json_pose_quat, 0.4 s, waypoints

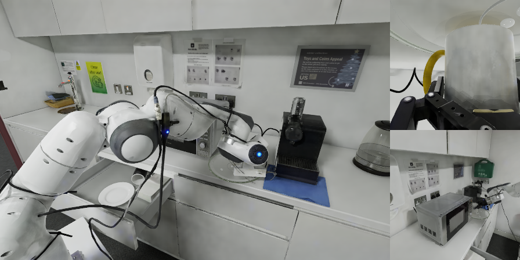R 825 -146 66, 69 52 -50, -61 80 0, 87. Camera 38 -539 580, 67 61 -42, 67 -74 -1
{"arm": {"position": [0.825, -0.146, 0.066], "rotation": [0.476, -0.277, 0.819, 0.159], "gripper": 0.087}}

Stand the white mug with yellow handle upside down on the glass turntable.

{"arm": {"position": [0.804, -0.160, 0.080], "rotation": [0.475, -0.277, 0.820, 0.159], "gripper": 0.088}}
